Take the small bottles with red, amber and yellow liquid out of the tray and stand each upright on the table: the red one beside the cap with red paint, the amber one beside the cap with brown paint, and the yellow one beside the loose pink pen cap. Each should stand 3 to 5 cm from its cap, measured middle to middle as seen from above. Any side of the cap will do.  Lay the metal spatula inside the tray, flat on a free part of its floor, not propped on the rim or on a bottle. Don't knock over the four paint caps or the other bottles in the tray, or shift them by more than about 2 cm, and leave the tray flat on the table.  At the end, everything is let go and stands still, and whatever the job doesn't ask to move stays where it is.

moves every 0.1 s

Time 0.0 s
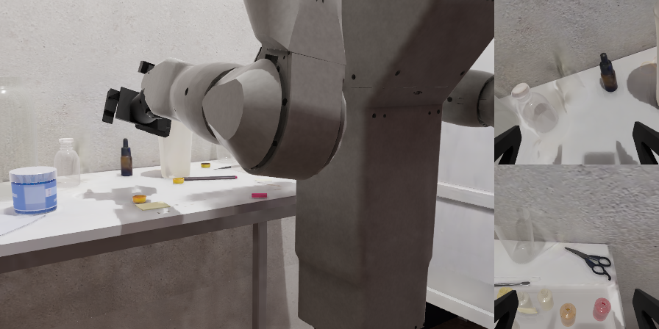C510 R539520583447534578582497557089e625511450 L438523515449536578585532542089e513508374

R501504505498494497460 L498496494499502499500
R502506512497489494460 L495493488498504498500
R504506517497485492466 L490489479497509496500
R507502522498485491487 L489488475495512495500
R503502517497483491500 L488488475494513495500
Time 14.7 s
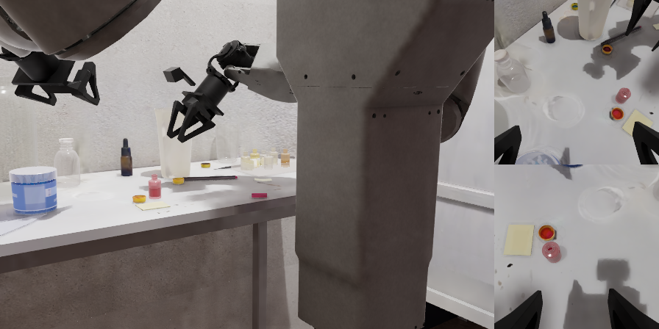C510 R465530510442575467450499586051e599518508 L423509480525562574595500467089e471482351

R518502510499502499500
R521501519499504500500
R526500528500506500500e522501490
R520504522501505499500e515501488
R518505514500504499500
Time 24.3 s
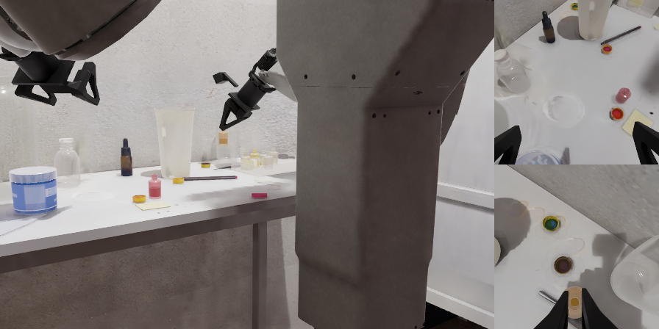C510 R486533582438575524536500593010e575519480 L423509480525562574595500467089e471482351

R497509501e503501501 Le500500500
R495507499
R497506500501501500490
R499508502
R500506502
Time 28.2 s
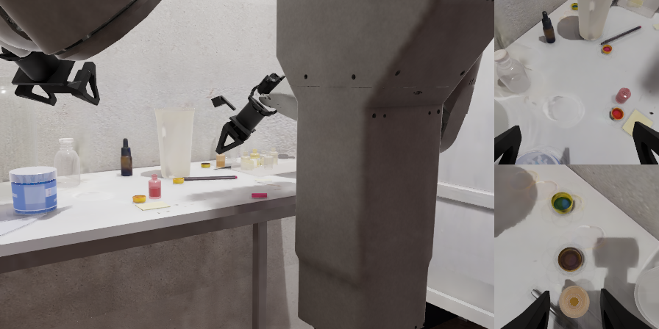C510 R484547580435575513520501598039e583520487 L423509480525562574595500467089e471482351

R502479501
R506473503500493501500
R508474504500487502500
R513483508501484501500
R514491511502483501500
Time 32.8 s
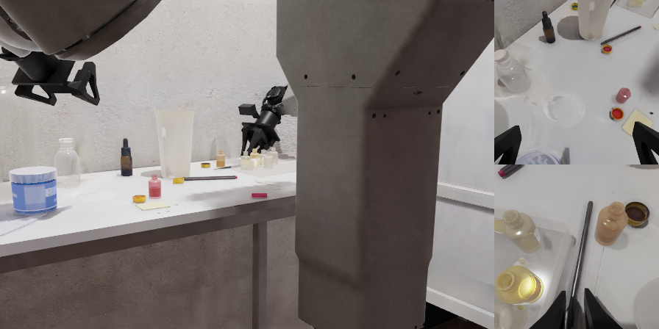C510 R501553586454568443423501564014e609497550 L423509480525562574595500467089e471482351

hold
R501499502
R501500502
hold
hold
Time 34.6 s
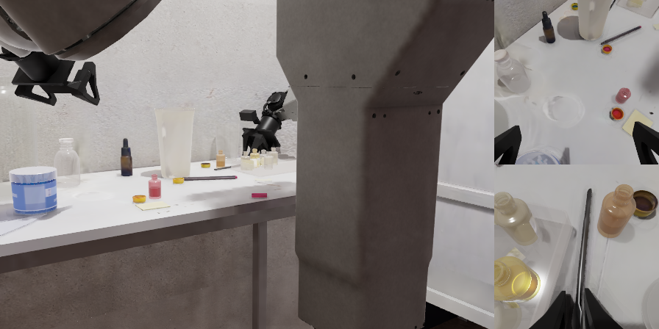C510 R502557587453568443423501564014e609496551 L423509480525562574595500467089e471482351

R500502499
R499502499
R500502499
R501502500
R501502500
hold
R500501500501500500485
R500501501501500500485
R500501500501500500494
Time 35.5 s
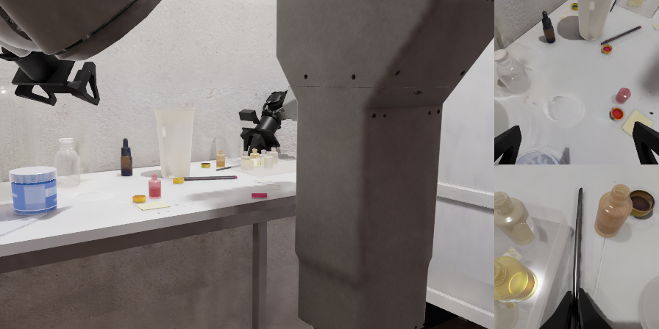C510 R501557587453568444423500564005e609496551 L423509480525562574595500467089e471482351

R501501498500500500495
R501501498500500500495
R500501498
R502495505
R504489512
R503471513
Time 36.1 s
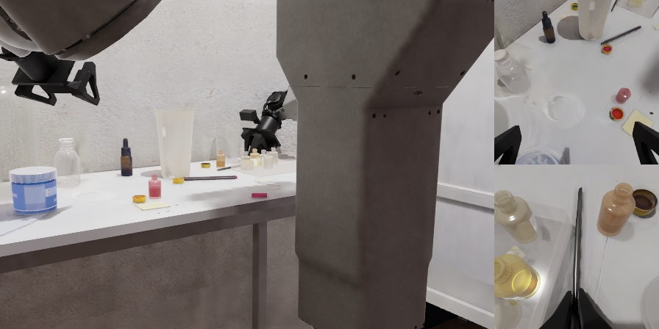C510 R502556588454569443423501564005e610496552 L423509480525562574595500467089e471482351

R501453513
R503440509
R505438505
R520460496500501501495e535483509
R531480491e543484503
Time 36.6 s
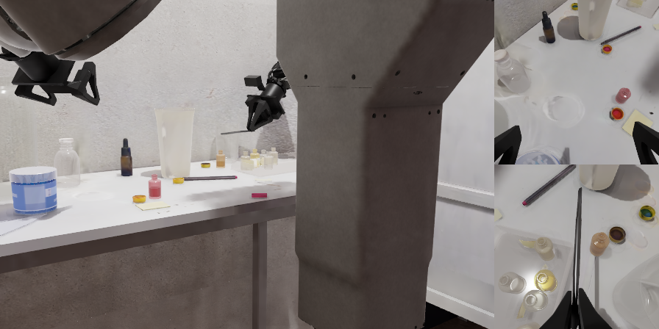C510 R504533589452568444423499564005e618490556 L423509480525562574595500467089e471482351

R539493489
R540498488500502499495
R536499485
R532499487
R530504489
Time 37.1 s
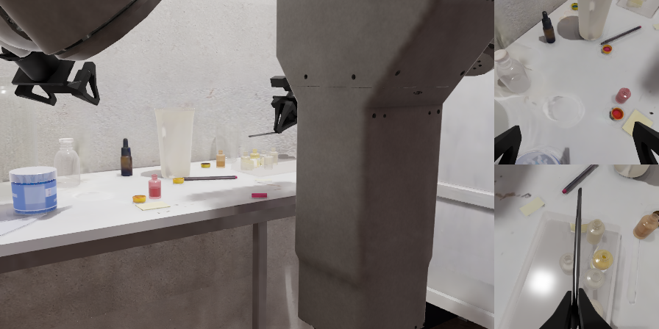C510 R524534582453569445424501565005e638485552 L423509480525562574595500467089e471482351

R525505491
R521505491
R512502495
R507503498
R504504499
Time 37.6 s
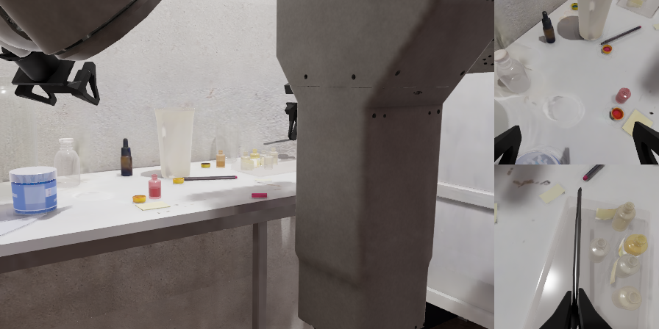C510 R532538579453569445424501565005e646483549 L423509480525562574595500467089e471482351

R504504499500501501495
R504505498
R504504499
R502503501
R501503502
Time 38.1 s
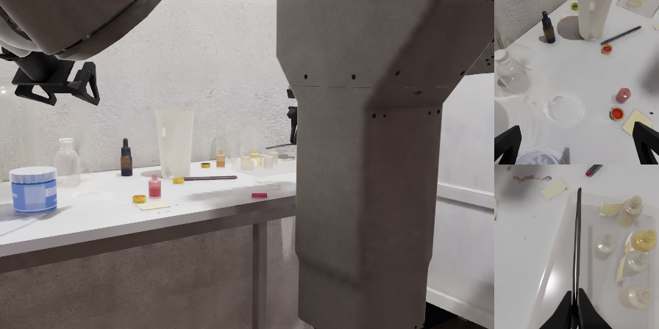C510 R533541578452568445425501566005e647483548 L423509480525562574595500467089e471482351

R500504502
R499502501
hold
R498498501
R498497501
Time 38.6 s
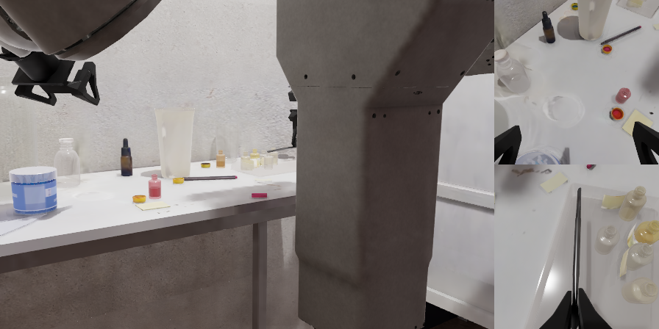C510 R534543579452569445425501566005e647484547 L423509480525562574595500467089e471482351

R498496502
R498497501
R499498500
hold
R498502496495502496495
R496505492490504492495
R495507491488505489495
R494508492487506488495
R495506495487506488495
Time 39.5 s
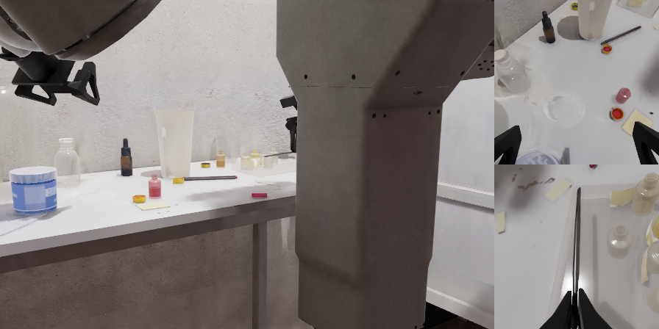C510 R533546575459565437433525569005e642486548 L423509480525562574595500467089e471482351

R496506498487506488495
R497507499487505488495
R497508499487506488495e484499511
R497509500489505490495e487497511
R499508503493503492495
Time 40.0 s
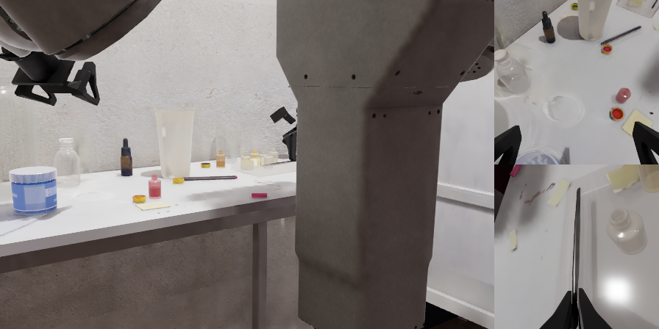C510 R533552572466558426446553566005e635488551 L423509480525562574595500467089e471482351

R499505507495503495495
R498503504496502496495
R498505501498501498495e497494508
R499506499e499493508
R501505503
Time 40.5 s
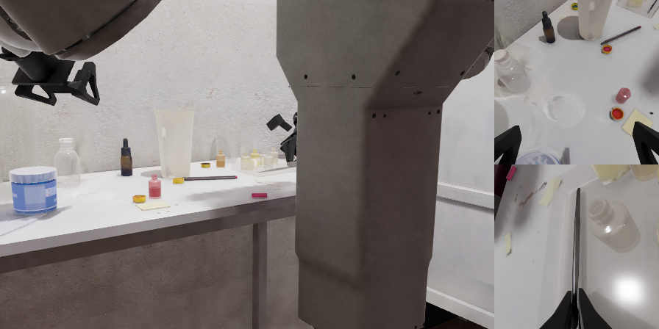C510 R531555571467556424450558564005e632487553 L423509480525562574595500467089e471482351

R501501507
R501501505
R500500502e500496504
Re501496504
R501498503
